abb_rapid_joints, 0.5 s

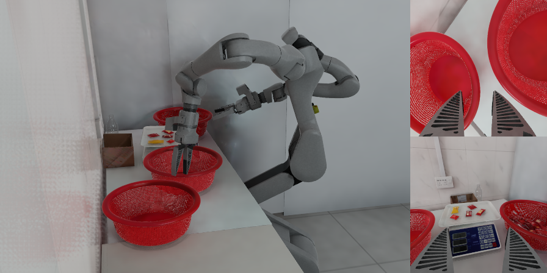R joints -144 4 8 -166 4 -24 8, 350 -246 222, 92 3 -38, 3 -100 -1, 119. L joints -59 58 144 -117 -142 57 53, 416 344 166, 12 25 -96, -41 -87 -28, 65. Camera 100 1841 868, 14 -93 -34, -99 -14 0
T_ROB_R: MoveAbsJ [-144.4,3.9,7.9,-165.7,4.3,-23.5,7.8], vmax, fine, tool0;
T_ROB_R: g_MoveTo 119.1;
T_ROB_L: MoveAbsJ [-59.0,58.1,144.4,-117.3,-141.7,56.8,53.3], vmax, fine, tool0;
T_ROB_L: g_MoveTo 65.1;

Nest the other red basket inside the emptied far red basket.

T_ROB_L: MoveAbsJ [-63.3,55.4,151.1,-117.8,-139.6,53.4,49.4], vmax, fine, tool0;
T_ROB_L: g_MoveTo 66.4;
